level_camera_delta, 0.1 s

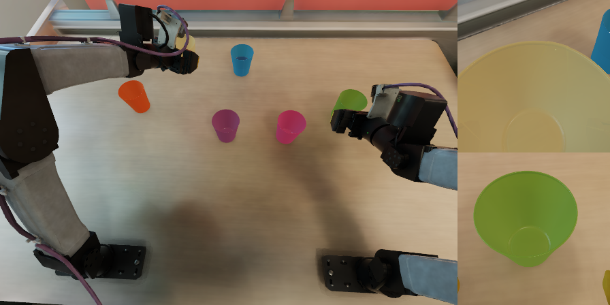R 347 467 317, 10 60 80, 99 0 -12, 92. L -147 430 527, 41 56 72, 87 1 -50, 68. Camera 549, -2 91 41, 100 2 0

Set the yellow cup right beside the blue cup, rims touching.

R497495500503498500501 L560524524499523500497
